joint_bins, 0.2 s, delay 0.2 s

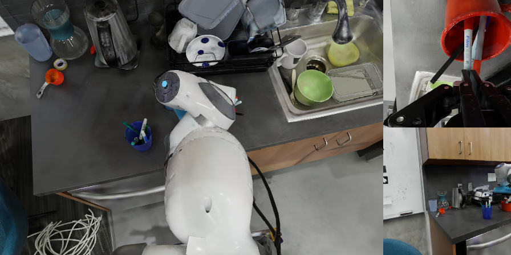R joints -24 -9 6 -147 -58 146 104, 459 -210 127, 16 -55 -82, 96 28 1, 8. Camera 99 -11 932, 36 -8 -93, -20 -98 1

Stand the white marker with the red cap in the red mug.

128 128 128 128 128 128 127 0
